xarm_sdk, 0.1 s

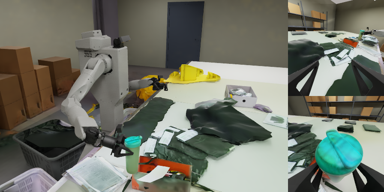R 560 -819 272, 92 25 -30, 26 -96 1, 68. L 450 130 271, 64 -77 -8, -76 -64 11, 89. Camera 928 -1651 881, -32 88 -34, 94 34 0
right.set_servo_cartesian([559.9, -819.5, 272.4, 178.5, -72.7, 16.7])
right.set_gripper_position(640)
left.set_servo_cartesian([450.4, 130.1, 271.3, 126.3, -81.8, 3.8])
left.set_gripper_position(845)

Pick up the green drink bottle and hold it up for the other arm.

right.set_servo_cartesian([554.8, -793.7, 284.8, 178.8, -72.2, 18.8])
right.set_gripper_position(261)
left.set_servo_cartesian([450.6, 130.3, 271.1, 126.6, -81.8, 3.5])
left.set_gripper_position(848)
